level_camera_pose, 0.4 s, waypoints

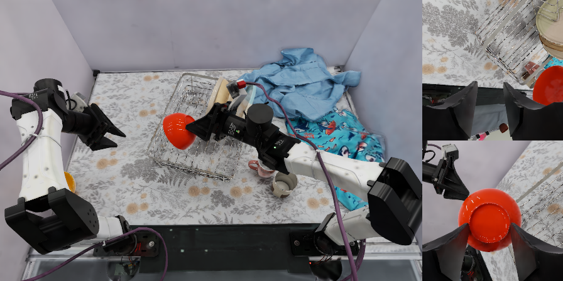R -56 578 403, -86 6 51, 41 67 62, 55. L -290 620 385, 33 86 39, 68 -50 53, 36. Camera 849, -2 86 52, 100 2 0
R486644351414506551541567562055 L428655346533586539568450553036

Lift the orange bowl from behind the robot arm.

R477654364423544546561531573037 L388678336483596524585501553036
